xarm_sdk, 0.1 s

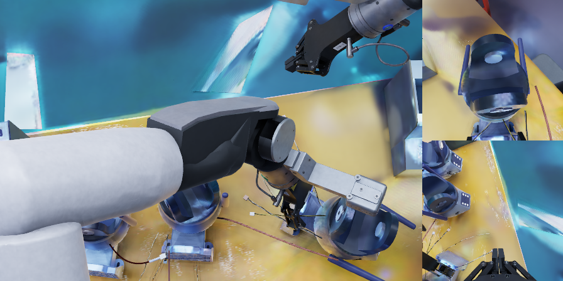R 493 -107 247, -3 55 -83, 95 -25 -20, 0. L 296 -115 109, -24 -36 -90, -82 58 -1, 70. Camera 181 73 1004, 27 -4 -96, -16 -99 0
right.set_servo_cartesian([492.9, -107.2, 247.3, -166.7, -31.3, 68.4])
right.set_gripper_position(0)
left.set_servo_cartesian([296.4, -114.7, 109.4, -179.2, -25.6, -125.5])
left.set_gripper_position(841)

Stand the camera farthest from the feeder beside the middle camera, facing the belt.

right.set_servo_cartesian([492.8, -107.3, 247.3, -166.7, -31.3, 68.4])
left.set_servo_cartesian([285.6, -132.8, 76.9, -180.2, -26.5, -127.2])
left.set_gripper_position(850)
